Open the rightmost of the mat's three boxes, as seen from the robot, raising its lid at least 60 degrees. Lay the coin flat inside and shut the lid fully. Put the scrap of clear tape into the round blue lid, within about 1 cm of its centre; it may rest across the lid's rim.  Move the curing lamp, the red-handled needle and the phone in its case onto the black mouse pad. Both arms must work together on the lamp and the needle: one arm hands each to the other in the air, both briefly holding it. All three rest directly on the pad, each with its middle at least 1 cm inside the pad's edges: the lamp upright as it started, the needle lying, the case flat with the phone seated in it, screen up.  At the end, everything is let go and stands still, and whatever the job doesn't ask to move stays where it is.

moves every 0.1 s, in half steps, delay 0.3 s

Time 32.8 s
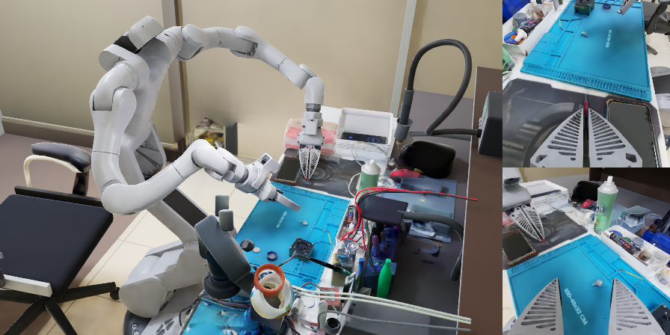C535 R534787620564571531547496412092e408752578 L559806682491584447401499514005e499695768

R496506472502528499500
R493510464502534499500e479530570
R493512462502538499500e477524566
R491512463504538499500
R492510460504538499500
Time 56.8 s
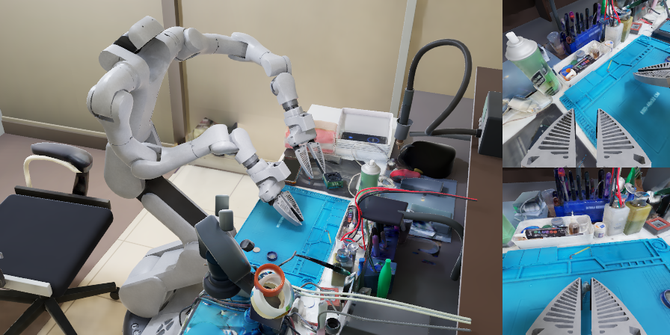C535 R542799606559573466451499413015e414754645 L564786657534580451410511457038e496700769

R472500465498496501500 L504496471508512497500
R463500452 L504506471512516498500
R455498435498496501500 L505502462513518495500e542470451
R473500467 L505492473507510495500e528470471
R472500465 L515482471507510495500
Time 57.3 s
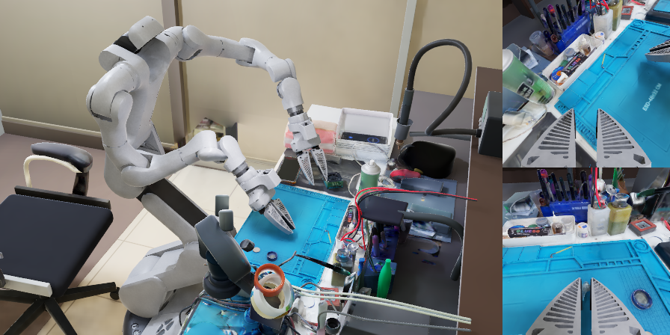C535 R534798594560573467453499412015e409758638 L565789651529585457406518471038e504701759

R464500454503498501500 L512500468511516496500
R457498439501496502500 L507502461513518495500
R458504437 L510502456517522494500
R462514442 L508506452521526494500e539450414
R479522471 L514500444521526492500
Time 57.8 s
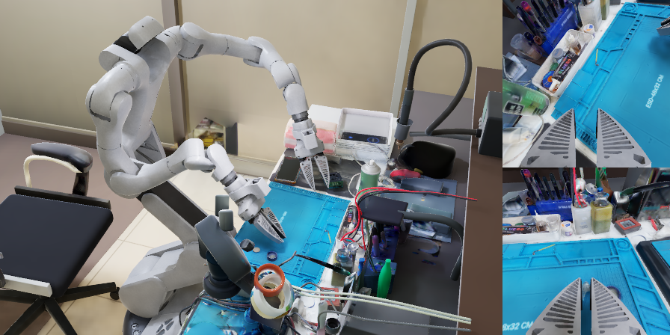C535 R526798583561573471456501410015e403761629 L567791645528589464404524485038e512695746

R492522490 L522492439520526491500
R499514498 L512500440521528492500
R501506502e486500484 L510502441521528492500
Re487500481 L511504443521528492500
L508504446519524495500
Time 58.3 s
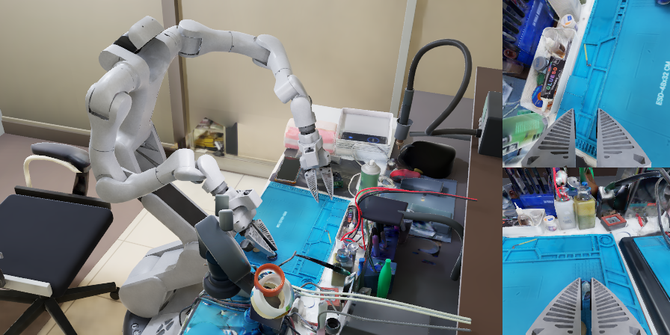C535 R521802575560574469456498410015e397763619 L571796635526594478405529512038e519687725

L504498458513516495500
R503498503 L503500467509514497500
L502508476510514498500
L503506478508512499500
Re491500486 L499504479506510500500
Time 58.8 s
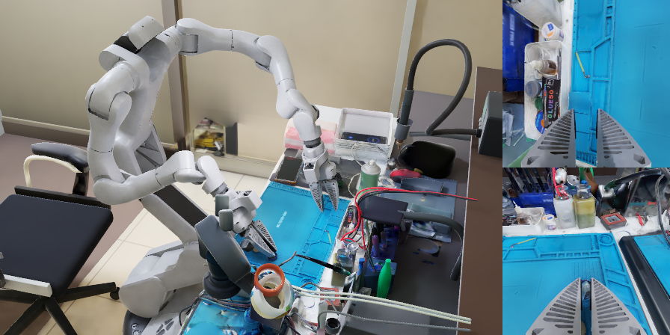C535 R521802575561573469456499410015e396763617 L574798625528595488410530533038e518681704

Re490500484 L500506487504506499500
R501500496 L499508492
L499512496
L499514498
L501512497
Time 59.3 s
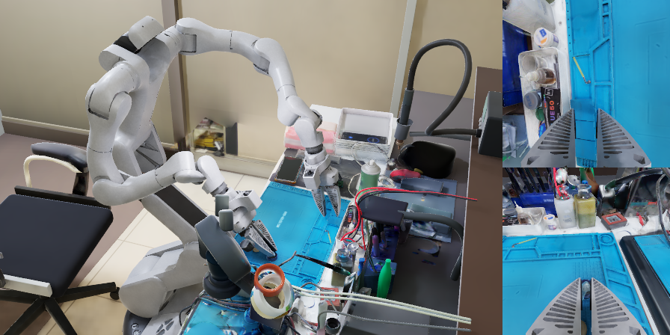C535 R521802576561573469456499410015e395763616 L575800622529595491413530539038e516681697

L499508496
L497506497
L497504499
hold
hold
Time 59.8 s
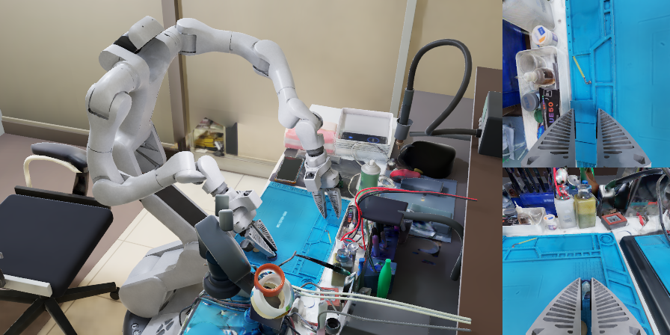C535 R521802576561573469456499410015e395763615 L576802621529595491413530539038e516682696

hold
hold
hold
R500500500499498498517 L499504498
R500500500500498500517 L501510497
R496502499500500500511 L501510497
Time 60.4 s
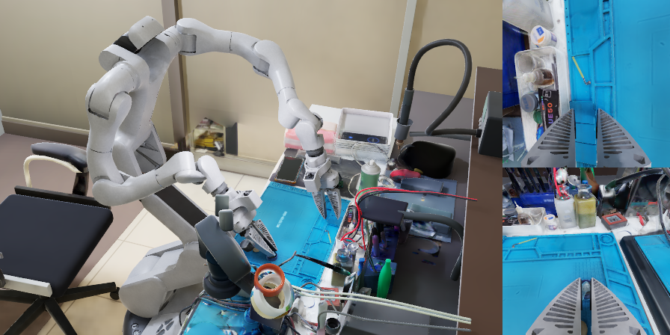C535 R521802576561573469456499410015e395763615 L575802621528595491413530540038e516682696

L503508497
R495478498500498500513 L504504499
R494456500500494500513
R481470511499482498507
R468494518499472496500
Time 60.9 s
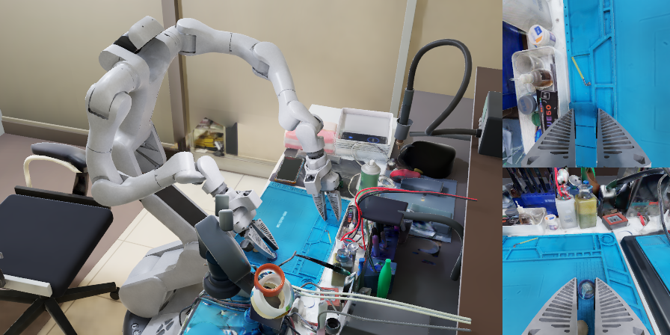C535 R520801576561573470457499410035e393762613 L576804621528595491413530540038e516683695

R455516516497470499493
R454518515496472499493e393454388
R469514507496482501500e425458412
R473512501496484501500
R477508506499482498500
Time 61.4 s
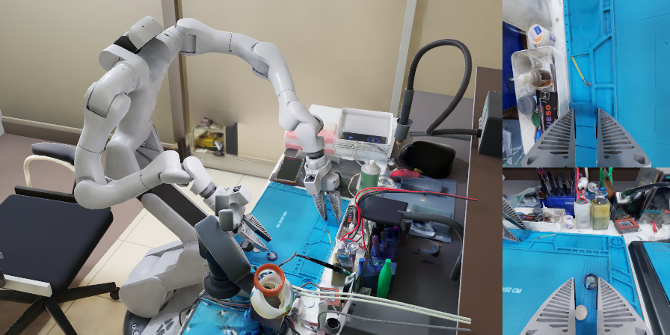C535 R514799581568571484477500403034e382759601 L576804621528595491413530540038e516683695

R475510507498484501500
R479510508498488501500
R488504502499492498500
R488504502500494500500
R488504502500494500500
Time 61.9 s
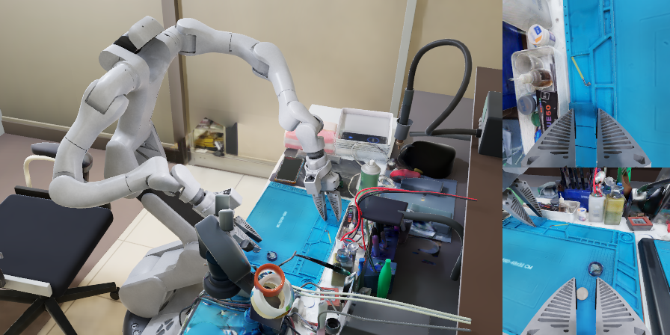C535 R508801583570571493491499400034e369750587 L576804621528595491413530540038e516683695

R491504503499492498500
R488504502499492498500
R488504502498492501500
R492504501
hold
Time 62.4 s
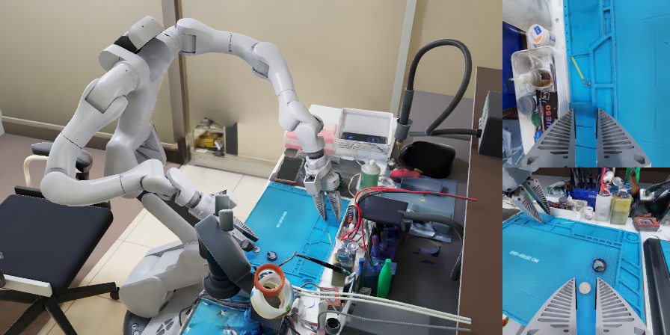C535 R506801584571570497497499400034e364746584 L576804621528595491413530540038e516683695

hold
R501498497
R501498497
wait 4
R511504500 L502500499
R523508500 L504502499
R520510501 L504500499
R508510499
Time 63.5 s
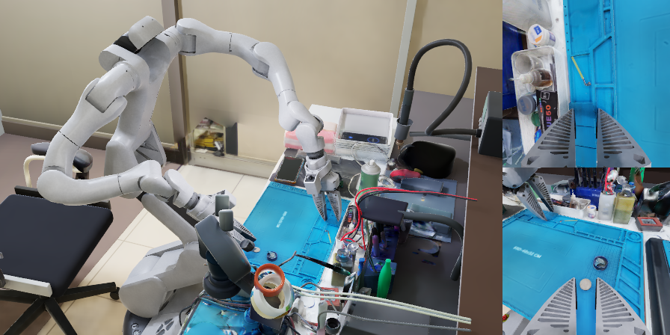C535 R505803584570571498499498400034e363745583 L576804621528595491413530540038e516683695

R501512504 L501500497
R502510506 L503500497
R500510506 L503498497
R500508506 L503498497
R500506506 L503498497
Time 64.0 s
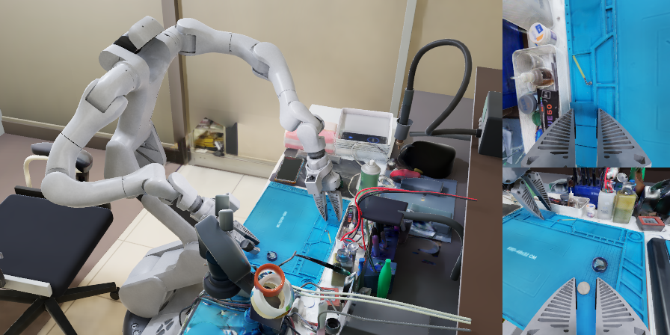C535 R508805584571571498499498400034e365746583 L577804621528596491413529539039e515683694

R500506506 L503496497
R500504506 L503496497
R500502506 L503494497
R500502506502500499480 L503494497
R500502506502500499480 L503492497
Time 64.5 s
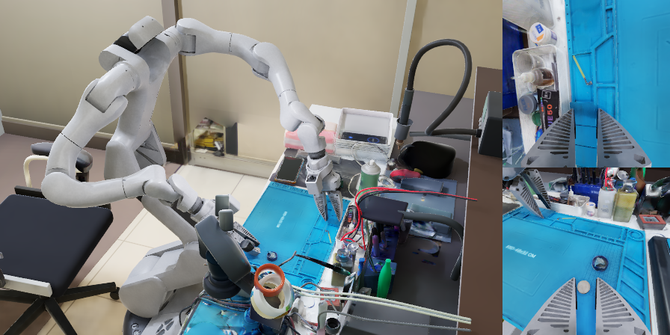C535 R508806584571571498499498400034e365746583 L577804621528596491413529539039e515683694

R498504505500500500492 L503490497
R497504503 L503488497
R497502503 L503488497
R497502503 L503486497
R499504503 L503486497
